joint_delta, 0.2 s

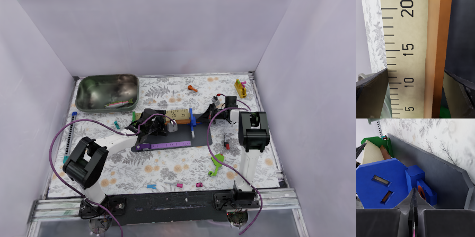R joints -3 128 72 -2 -64 32, 422 -168 33, 28 88 -38, -6 -38 -92, 0. L joints -35 105 59 7 2 63, 410 51 71, 61 -47 -63, -73 -4 -68, 80. Camera -81 -27 966, 48 -3 -88, -4 -100 1

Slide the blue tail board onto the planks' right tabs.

L500500500500500500514
